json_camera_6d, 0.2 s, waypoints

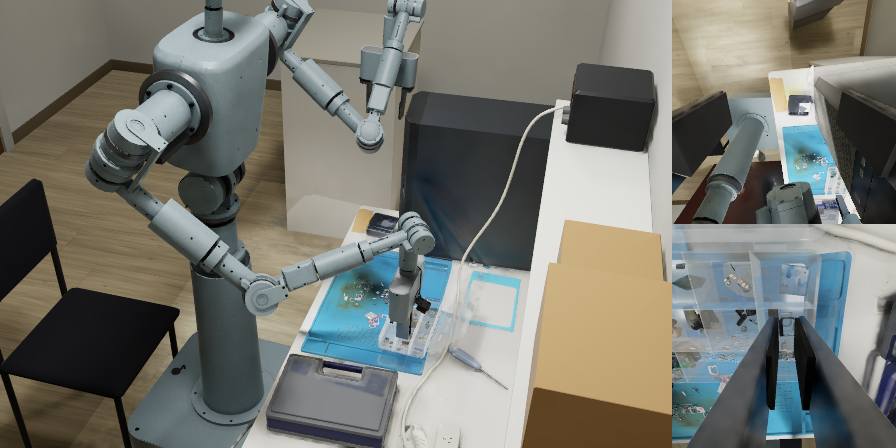R 160 252 1870, 0 83 56, -34 53 -78, 11. L 139 -321 2244, -3 83 56, 93 24 -29, 88. Camera 1315, 0 -83 -56
{"right": {"position": [0.160, 0.252, 1.870], "rotation": [0.940, 0.189, -0.283, -0.341, 0.527, -0.779], "gripper": 0.011}, "left": {"position": [0.139, -0.321, 2.244], "rotation": [0.373, -0.507, 0.777, 0.927, 0.235, -0.291], "gripper": 0.088}}

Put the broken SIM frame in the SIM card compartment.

{"right": {"position": [0.160, 0.257, 1.873], "rotation": [0.939, 0.191, -0.286, -0.344, 0.527, -0.778], "gripper": 0.006}, "left": {"position": [0.139, -0.321, 2.245], "rotation": [0.373, -0.508, 0.776, 0.927, 0.235, -0.292], "gripper": 0.088}}
